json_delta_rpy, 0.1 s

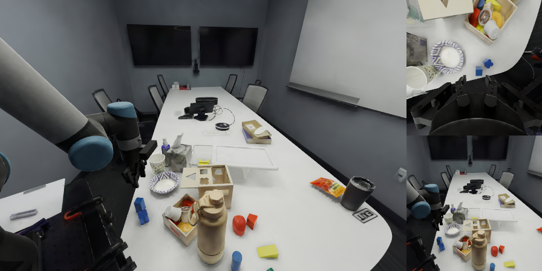R 356 92 167, 0 0 -100, -78 -63 0, 51. Camera 215 -412 592, 63 63 -45, 71 -71 0

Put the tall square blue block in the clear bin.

{"arm": {"position": {"x": -5.1, "y": 0.2, "z": -7.6}}}
